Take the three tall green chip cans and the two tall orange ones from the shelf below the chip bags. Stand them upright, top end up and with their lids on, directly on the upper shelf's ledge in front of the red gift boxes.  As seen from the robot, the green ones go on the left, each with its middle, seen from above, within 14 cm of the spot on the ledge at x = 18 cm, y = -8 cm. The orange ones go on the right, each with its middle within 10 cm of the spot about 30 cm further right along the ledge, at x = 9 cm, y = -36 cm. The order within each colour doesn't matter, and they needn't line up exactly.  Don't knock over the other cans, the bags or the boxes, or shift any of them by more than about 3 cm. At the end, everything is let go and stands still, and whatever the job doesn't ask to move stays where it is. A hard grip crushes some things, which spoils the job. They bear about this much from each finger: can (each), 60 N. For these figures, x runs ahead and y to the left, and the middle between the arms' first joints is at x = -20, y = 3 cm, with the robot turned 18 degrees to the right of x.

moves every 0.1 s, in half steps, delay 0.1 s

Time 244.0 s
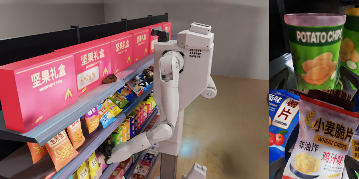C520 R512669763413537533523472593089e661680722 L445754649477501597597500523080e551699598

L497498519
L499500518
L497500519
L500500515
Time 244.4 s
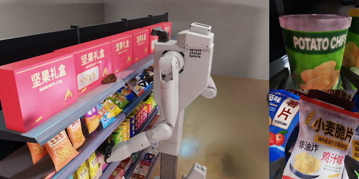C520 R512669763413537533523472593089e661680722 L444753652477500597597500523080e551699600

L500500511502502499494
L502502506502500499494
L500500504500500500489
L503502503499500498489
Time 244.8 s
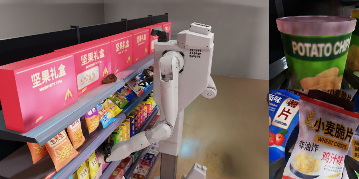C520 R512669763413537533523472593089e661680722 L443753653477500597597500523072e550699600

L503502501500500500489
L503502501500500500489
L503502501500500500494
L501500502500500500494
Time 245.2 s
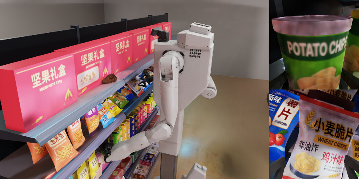C520 R512669763413537533523472593089e661680722 L443753653477500597597500523068e550699601

L501500502500500500494
L503502501500500500505
hold
hold
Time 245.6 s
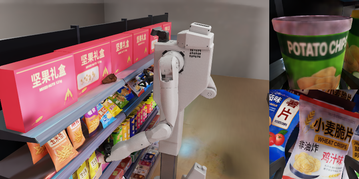C520 R512669763413537533523472593089e661680722 L443753654477500597597500523068e551699600

hold
L513482478
L523466456
L540468445
L544474439
L554482452
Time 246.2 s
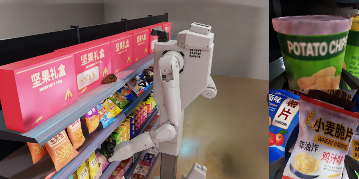C520 R512669763413537533523472593089e661680722 L450749648477500597597499523069e558699596

L562486466
L563490468502502499500
L562490466502504499500
L560492463
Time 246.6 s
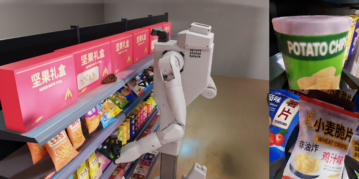C520 R512669763413537533523472593089e661680722 L462748640479501598598498521069e569696590

L558490462501504502500
L558488462501506502500e540474454
L559484463501506502500e539470447
L556460467499506503500
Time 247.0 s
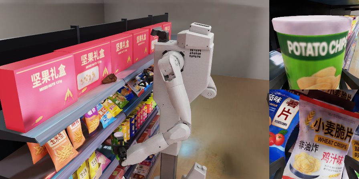C520 R512669763413537533523472593089e661680722 L474747634482500598598498518069e579692585

L555442482501506502500
L542412502501506502500
L531394518e552460457
L516380530501504502500e545462462
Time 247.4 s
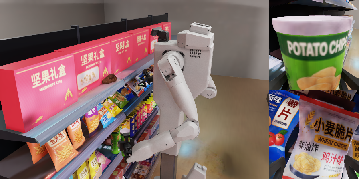C520 R512669763413537533523472593089e661680722 L485735632486501599599498514069e589686577

L515380531
L511382532501504502500
L512382534501504502500
L516384534
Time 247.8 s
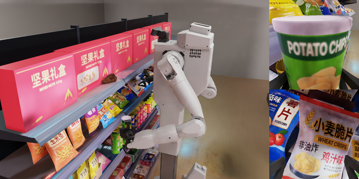C520 R512669763413537533523472593089e661680722 L487712639488501599599498512069e597680572

L514382533501504502500
L514382533502506504500e516492502
L512382536503506503500e512498508
L511380537
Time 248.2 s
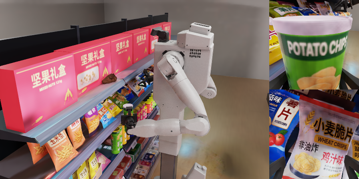C520 R512669763413537533523472593089e661680722 L490691645491502600600498510069e601677570

L513380538503504501500
L516380534
L514380535502504504500e487512510
L515380537502506504500e478522515
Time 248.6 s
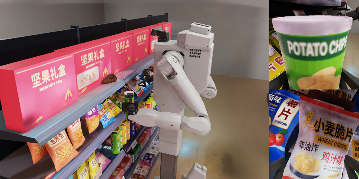C520 R512669763413537533523472593089e661680722 L493669652492501600600498508069e601677571

L513378538503506503500
L513376538504504505500
L515378537502504506500
L517380536502506504500
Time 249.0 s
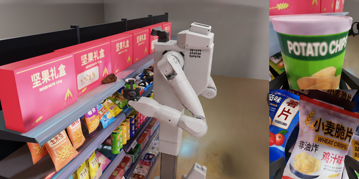C520 R512669763413537533523472593089e661680722 L495646660494501600600497506069e595681572

L517378536502506504500
L515378537500506506500
L518378538500506506500
L518376538502506506500
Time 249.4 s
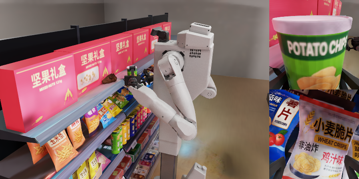C520 R512669763413537533523472593089e661680722 L497625666497501600600497503069e579687573

L518368540502506506500e305524514
L518364551502504506500e277510515
L519362563500504506500e245472478
L514382576499498507500e248448459
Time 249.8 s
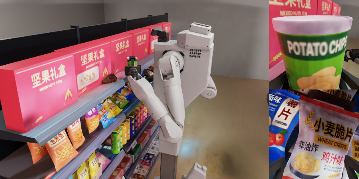C520 R512669763413537533523472593089e661680722 L498609672497499600600496503069e557691575

L506400590494492507500e252438469
L499428600493486505500e273440488
L492450607493480505500e293444511
L486468614493476505500e313450528
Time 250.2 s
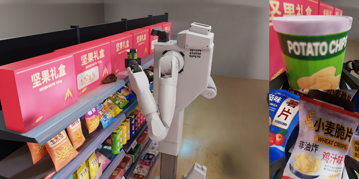C520 R512669763413537533523472593089e661680722 L497598681494498600600497506069e534687573

L480480616493474505500e327456546
L475488618493472505500e340460563
L473492619495470504500e353466579
L469494620498468505500e363472594
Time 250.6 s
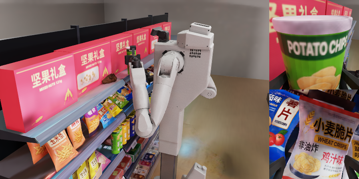C520 R512669763413537533523472593089e661680722 L495596694485500599599498515069e517684578

L466496619498468505500e376474604
L476494594500476504500e394468575
L479492586500478504500e404468573
L480492573500480504500e418468563
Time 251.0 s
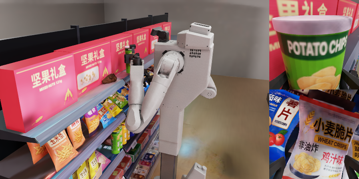C520 R512669763413537533523472593089e661680722 L491598708473502596596498527069e503681588

L484490561502484504500e430470552
L489486541503492503500e446470531
L494492522503496503500
L490498508503494503500
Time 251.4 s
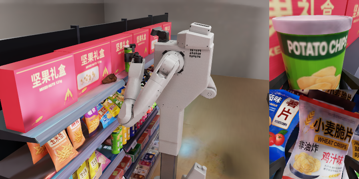C520 R512669763413537533523472593089e661680722 L488598718465502594594499535069e492677596

L493510509e472468473
L496508510e465458467
L489504505499496503500
L486502503500492504500
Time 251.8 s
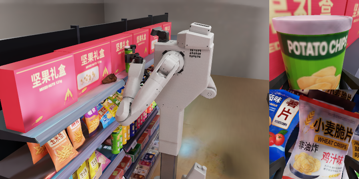C520 R512669763413537533523472593089e661680722 L489600721464502593593499536069e488673593

L495506509e484482492
L500502506e479476485
hold
L496498500
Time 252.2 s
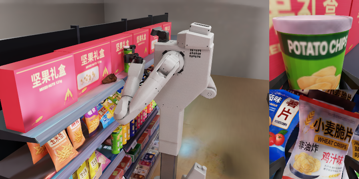C520 R512669763413537533523472593089e661680722 L487600722461501592592500539069e486670592

hold
hold
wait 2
L500500500502500499522
L499498498502500499522
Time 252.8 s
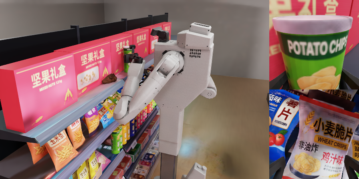C520 R512669763413537533523472593089e661680722 L487600722461500592592500539072e485670591

L499502498500500500515
hold
hold
hold
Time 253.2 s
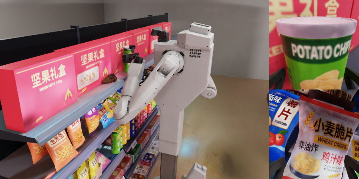C520 R512669763413537533523472593089e661680722 L487600721461500592592500539089e486669590

hold
L513500473
L524500447
L530502430500502500500
L528508430498504501500
L522512431497510499500
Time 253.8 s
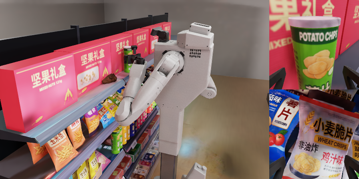C520 R512669763413537533523472593089e661680722 L491600712462499593593500538089e490667579

L521514429497516499500
L521516425497520499500e568376317
L524518415496522500500e588322290
L533520405496528502500e608240266
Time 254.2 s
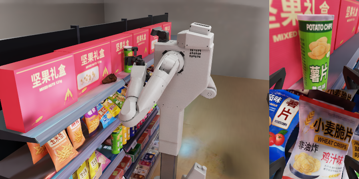C520 R512669763413537533523472593089e661680722 L493601701469499595595499531089e498656557

L539520394496534502500e659282280
L550524383496542502500e718382319
L561526369496550502500e767444349
L568540354496554502500e811476368
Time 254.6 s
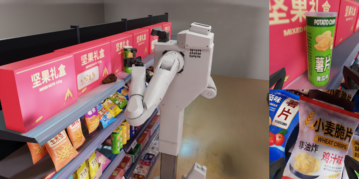C520 R512669763413537533523472593089e661680722 L492602695471499596596499529089e505649545

L565540362494552502500e794476379
L561542369493548503500e776476388
L557542375493542503500e758474398
L558558360491544504500e795490413
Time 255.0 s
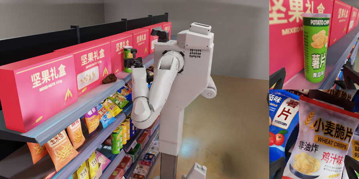C520 R512669763413537533523472593089e661680722 L494601691477497597597497523089e514651541

L553558369489540505500e777494422
L549558376489536505500e757494432
L543582371488534503500e783504448
L537580379486528503500e764508458
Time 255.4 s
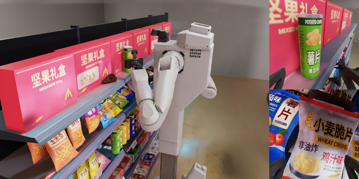C520 R512669763413537533523472593089e661680722 L497602687485495599599498515089e525653537

L531602375486524502500e785516473
L527598385486520502500e760518486
L520618388486514502500e767522500
L516610401487512499500e739524509
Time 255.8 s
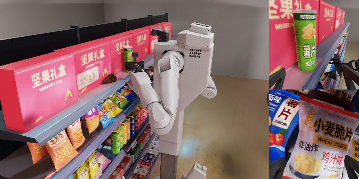C520 R512669763413537533523472593089e661680722 L499605681492495600600499508089e540656536

L507626406487506499500e740524522
L502638415488500496500e734524535
L496644422490496496500e723524545
L494646431491492495500e704522556
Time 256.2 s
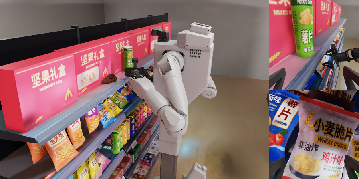C520 R512669763413537533523472593089e661680722 L500616673496497600600501504089e561660538

L491638441494490496500e678520562
L489630451496490495500e649518565
L488616460498490496500e621518565
L487602468500490496500e596518561
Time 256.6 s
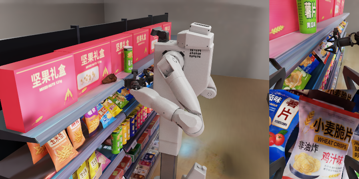C520 R512669763413537533523472593089e661680722 L499636664492501600600501508089e585663545

L487582473503490497500
L488570477502492499500
L490570480e546520550
L492574480499494498500e547528563
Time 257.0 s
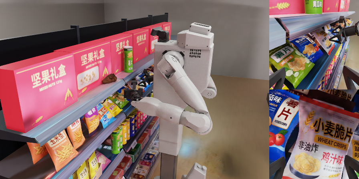C520 R512669763413537533523472593089e661680722 L497653659488501599599500512089e599665554

L485568480504490498500
L485568480504492498500
L490570480499494498500e527520550
L489572479499494498500e529526562
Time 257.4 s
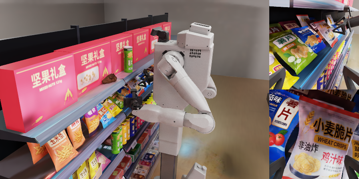C520 R512669763413537533523472593089e661680722 L496667655484501599599499516089e605668562

L487568479503492501500
L485568480503492501500
L490570480500494500500e511520543
L491570482e512524551
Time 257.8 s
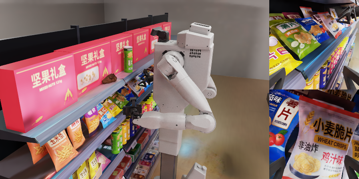C520 R512669763413537533523472593089e661680722 L494681651481501598598499519089e609671570

L487568484502492499500
L486568482502492499500
L488570481500494500500
L488570481500494500500e498524544
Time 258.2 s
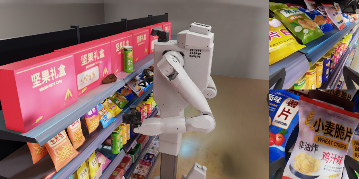C520 R512669763413537533523472593089e661680722 L492695647477501597597499523089e610675578

L489568483e498526548
L488566486503492501500
L487568484503492501500
L489570483500494500500
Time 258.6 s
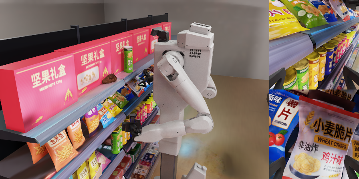C520 R512669763413537533523472593089e661680722 L491708644474500596596499526089e609679584

L487570484500494500500
L483568485e480524530
L483570490502494499500e477526533
L478568494502492499500
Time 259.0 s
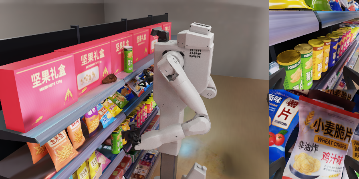C520 R512669763413537533523472593089e661680722 L489723640471501596596499529089e606682587

L478568494500492500500
L476570495500494500500
L473568498501494502500
L469566504
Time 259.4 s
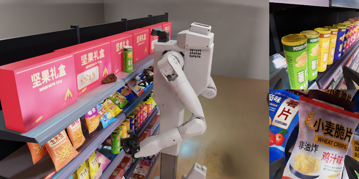C520 R512669763413537533523472593089e661680722 L485737638467501594594499533089e600687591

L468566506500494500500
L465564510500494500500
L464562512501494502500
L465556514
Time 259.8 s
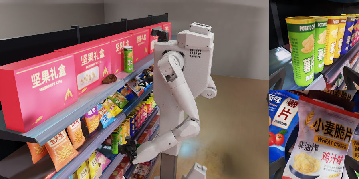C520 R512669763413537533523472593089e661680722 L480750638464501593593499536089e592692595

L467546514503496501500
L472536511502496499500
L481522508
L486518508
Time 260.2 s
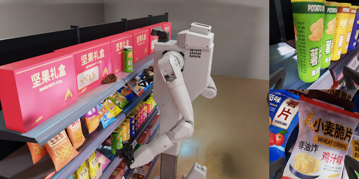C520 R512669763413537533523472593089e661680722 L475759640461500592592498539089e584695598

L488520507501498502500
L488520507
L488514507
L488512507500498500500
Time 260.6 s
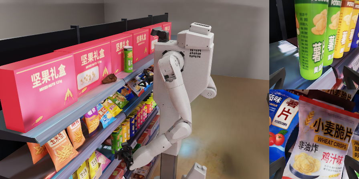C520 R512669763413537533523472593089e661680722 L473763641460500592592498540089e580696600

L490512506
L491512506
L491512506e487508522
L491506506e491506521
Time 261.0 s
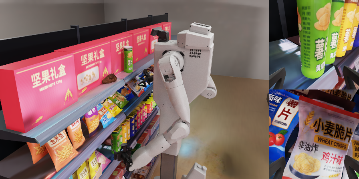C520 R512669763413537533523472593089e661680722 L472766641460501592592498540089e578697601

L493500509
L498498505
hold
hold
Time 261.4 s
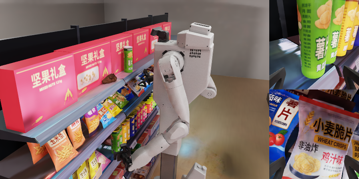C520 R512669763413537533523472593089e661680722 L471766642460501592592498540089e577698603

L489500522
L480500542
L474498558
L474496563
L482496535
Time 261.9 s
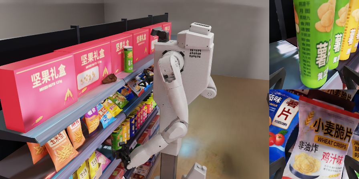C520 R512669763413537533523472593089e661680722 L468766649460500592592500540089e575699606

L485500528
L486502529
L487502531
L487496522
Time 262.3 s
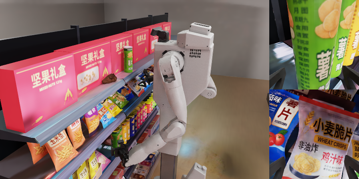C520 R512669763413537533523472593089e661680722 L465766655460500592592499540089e573700610

L491498521
L492500516
L492502518
L492500518
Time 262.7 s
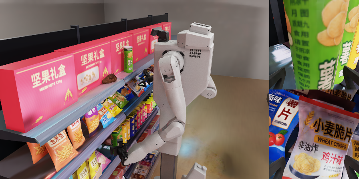C520 R512669763413537533523472593089e661680722 L464766658460500592592500540089e572700612

L490498519e496500495
L492500516e495500493
L494500513
L492500501498498501494
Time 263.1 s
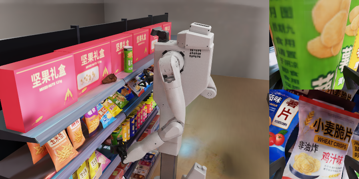C520 R512669763413537533523472593089e661680722 L463766663461500592592499539089e571700612

L493500499498498501494
L497500499500500500489
L498498496500500500489
L497498499500500500489
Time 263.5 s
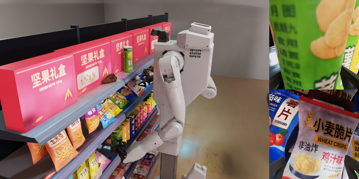C520 R512669763413537533523472593089e661680722 L463766663460500592592499540077e571700612

L497500499500500500489
L499500498500500500489
L499498498500500500489
L498498501500500500494
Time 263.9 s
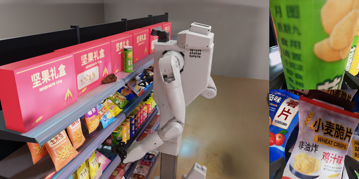C520 R512669763413537533523472593089e661680722 L462766663460500592592499540069e571700612

L500500500500500500494
L499500498500500500494
L500500500500500500505
hold
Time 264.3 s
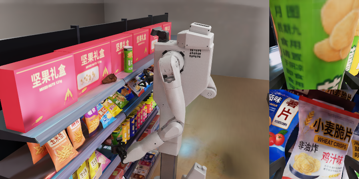C520 R512669763413537533523472593089e661680722 L462766663460500592592499540069e571700612

hold
L519488484
L541476468500502500500
L561478458
L568490455499504498500
